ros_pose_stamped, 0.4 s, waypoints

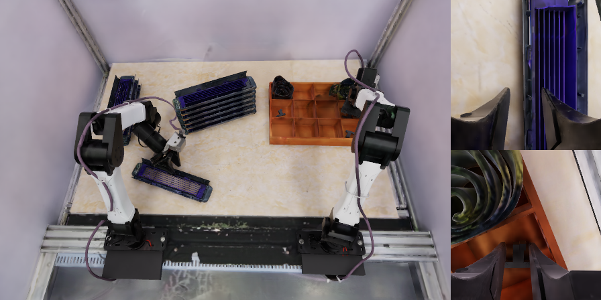R 484 -448 23, 52 -26 -82, -44 -90 1, 26. L 241 197 42, -42 -65 -64, -91 32 26, 36. Camera -184 -40 956, 48 6 -88, 3 -100 -6
right_pose: {position: {x: 0.4842, y: -0.4482, z: 0.0229}, orientation: {x: 0.929, y: -0.212, z: 0.293, w: 0.070}}
right_gripper: {position: 0.0260}
left_pose: {position: {x: 0.2406, y: 0.1971, z: 0.0416}, orientation: {x: 0.565, y: -0.707, z: 0.136, w: 0.404}}
left_gripper: {position: 0.0355}

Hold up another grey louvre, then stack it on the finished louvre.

left_pose: {position: {x: 0.2419, y: 0.1991, z: 0.0229}, orientation: {x: 0.568, y: -0.707, z: 0.137, w: 0.397}}
